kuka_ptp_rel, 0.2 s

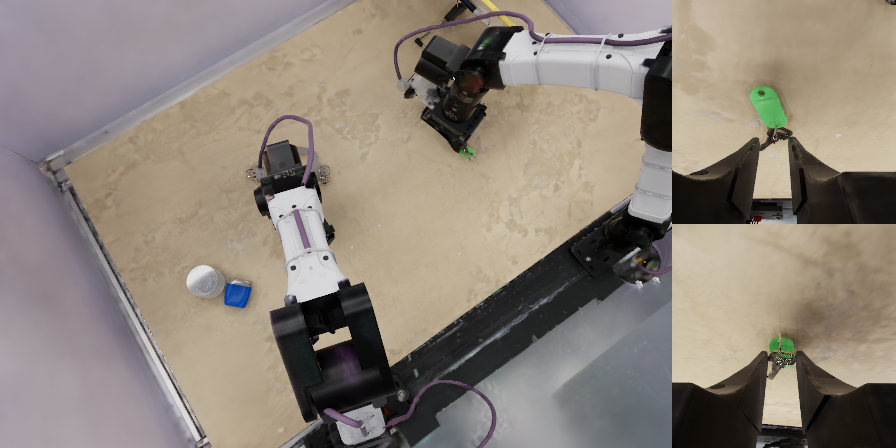R joints 23 119 86 -55 0 2, 331 -165 21, 2 0 -100, 34 -94 1, 25. L joints -17 112 77 -55 -1 -15, 304 205 32, -1 0 -100, -3 -100 0, 26. Camera 159 252 809, 20 -14 -97, -55 -83 0

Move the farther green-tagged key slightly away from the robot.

R: GRIP(0.0)
L: PTP_REL {A1 -0.09, A2 0.10, A3 -0.82, A4 1.12, A5 0.05, A6 0.22}
